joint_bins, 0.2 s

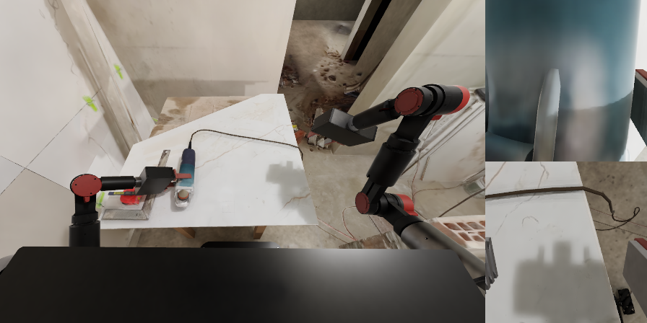R joints 146 -86 -89 -102 13 128 25, 521 -280 202, 49 13 -86, -23 -94 -27, 60. L joints -84 -93 89 -128 -41 91 -27, 428 234 44, 38 -69 -61, 9 -63 77, 64. Torso joints 628. Base. Head 0 56. Camera 110 -2 643, 57 0 -82, 1 -100 1

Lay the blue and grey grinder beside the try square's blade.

128 128 128 128 128 128 128 218 128 128 128 128 128 128 128 103 128 128 128 128 128 128
